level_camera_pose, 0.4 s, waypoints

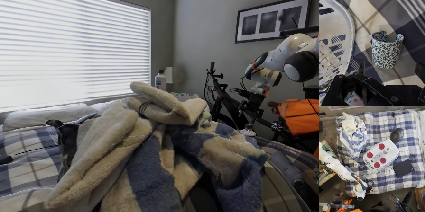R 539 339 999, -42 89 -19, 90 43 0, 89. Camera 479, 0 24 97, 100 -1 0
R635585500458589481590543500089

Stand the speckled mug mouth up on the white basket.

R623616494459589481591542497089
